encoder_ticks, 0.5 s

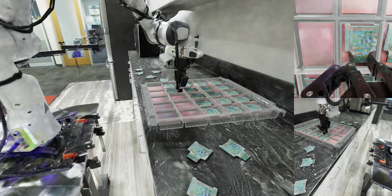R joints -17 36 29 -105 -21 133 27, 628 110 26, -3 1 -100, 9 100 1, 29. Camera 334 -521 324, 17 88 -45, 98 -21 -3
1856,2452,2379,852,1804,3567,2353,29

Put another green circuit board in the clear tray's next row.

1864,2451,2369,851,1787,3576,2365,0
